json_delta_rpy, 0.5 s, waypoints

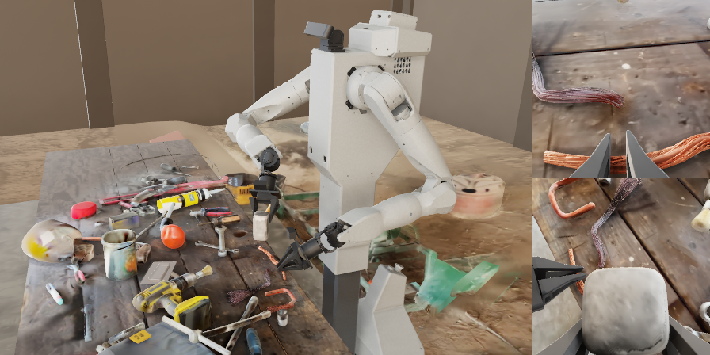R 442 216 152, 34 55 -76, 84 -54 -2, 50. L 415 319 18, 87 -15 -48, -16 -99 0, 12. Camera 978 1692 871, -33 -88 -34, -94 35 0

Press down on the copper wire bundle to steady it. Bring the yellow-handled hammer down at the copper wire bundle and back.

{"right": {"position": {"x": 27.0, "y": -49.3, "z": -74.5}, "rotation": {"roll": -2.3, "pitch": 0.3, "yaw": -10.6}, "grip": 0.10}, "left": {"position": {"x": -30.3, "y": 1.9, "z": 50.6}, "rotation": {"roll": 0.2, "pitch": -0.7, "yaw": -0.2}, "grip": 0.66}}
